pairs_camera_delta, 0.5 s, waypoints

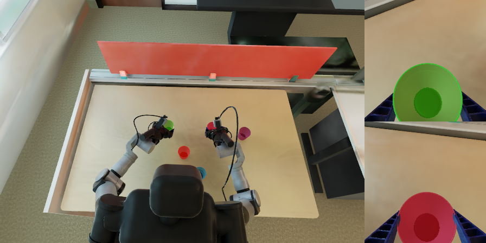R 197 34 1367, -20 -46 87, 97 -20 12, 76. L -90 31 1389, 46 -34 82, 82 52 -25, 76. Camera 1357, 1 -44 -90

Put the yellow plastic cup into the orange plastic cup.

R: position x=+117 y=+6 z=-37 rotation rx=+0.0 ry=+7.2 rz=+14.7 grip=-6 | L: position x=+33 y=+50 z=-89 rotation rx=-0.2 ry=+8.3 rz=+17.0 grip=-6
